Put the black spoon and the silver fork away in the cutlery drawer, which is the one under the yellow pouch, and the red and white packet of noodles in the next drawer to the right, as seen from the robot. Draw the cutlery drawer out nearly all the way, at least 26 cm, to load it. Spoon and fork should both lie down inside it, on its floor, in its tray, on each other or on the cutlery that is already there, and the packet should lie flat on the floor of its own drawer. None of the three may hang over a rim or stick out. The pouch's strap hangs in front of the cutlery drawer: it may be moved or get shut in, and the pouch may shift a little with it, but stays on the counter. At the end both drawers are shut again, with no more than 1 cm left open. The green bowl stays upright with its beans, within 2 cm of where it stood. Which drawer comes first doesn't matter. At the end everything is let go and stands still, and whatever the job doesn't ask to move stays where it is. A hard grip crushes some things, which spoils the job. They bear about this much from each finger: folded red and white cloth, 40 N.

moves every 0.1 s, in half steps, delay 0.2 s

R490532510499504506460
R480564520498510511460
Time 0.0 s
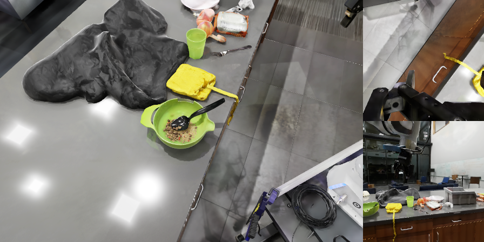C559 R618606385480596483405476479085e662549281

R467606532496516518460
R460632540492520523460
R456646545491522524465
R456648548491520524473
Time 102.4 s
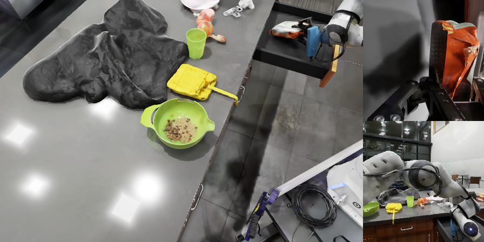C559 R647703511450544574475410537033e658593384

R515546474473500483540
R511540474477500485540
R514530472482500489534
R518524467486500491526
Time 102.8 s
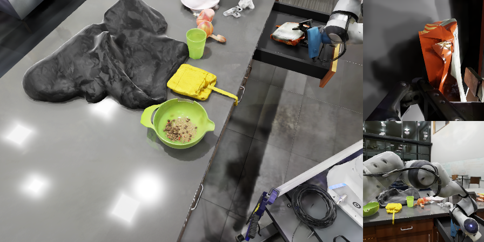C559 R650709507454557568468418547058e656593384

R523516461488500494518
R525506457489500496510
R526490451492500496500
R525474447492498496500
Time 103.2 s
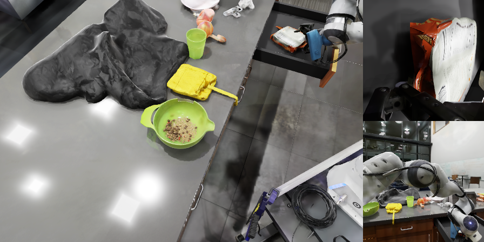C559 R654715502458565563463424554084e655592384

R518440450493498498500
R511412454493496498500
R508378447497488502500
R505358436500480503500
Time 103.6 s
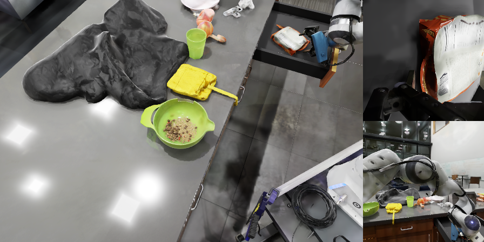C559 R660712497461570560460428558084e655586381

R502360429500476507500
R499368424503474510500
R491408437501480512500
R484446452501486512500
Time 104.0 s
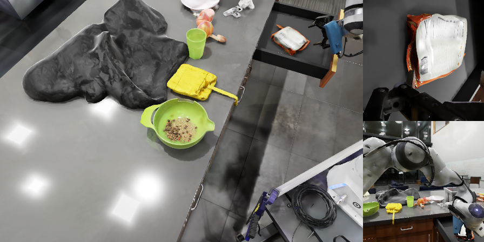C559 R664694491458571556454430554084e655575374

R481474467501490512500
R476490478502492509500
R479492485502492509500
R480488490503492508500
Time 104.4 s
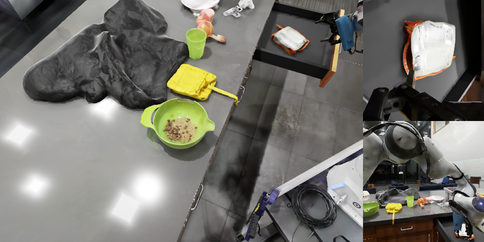C559 R664688487455571555453430553084e656569369

R486486495505494506500
R492486496504496505500
R498490497
R499494498
